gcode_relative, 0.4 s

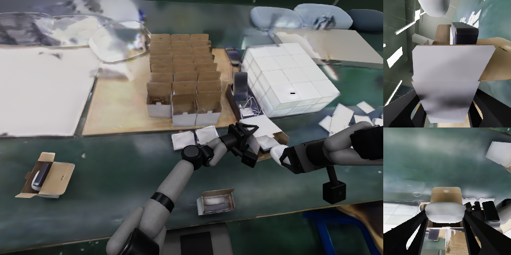R 365 -207 256, 19 3 -98, -16 99 -1, 55. L 489 -162 187, 29 -96 -4, -36 -7 -93, 51. Camera 246 141 694, 48 -14 -87, -11 -99 10

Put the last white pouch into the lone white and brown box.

T1 G91 G1 X45.2 Y6.7 Z-16.8 A-0.2 B0.0 C0.0 S47.9
T2 G91 G1 X0.0 Y0.0 Z0.0 A0.0 B0.0 C0.0 S48.3
